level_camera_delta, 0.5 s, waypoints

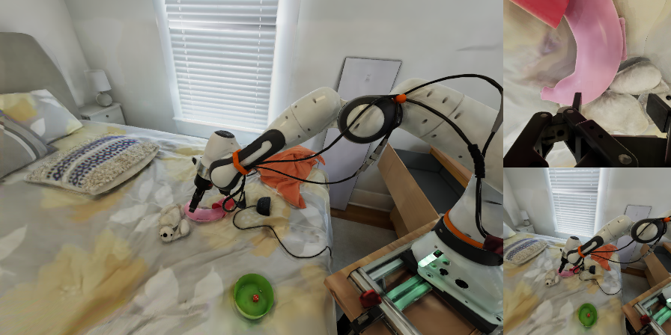R -216 597 601, -40 92 -6, -6 -9 -99, 72. Camera 667, 2 56 83, 100 -3 0

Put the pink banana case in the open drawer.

R523505513510501488517
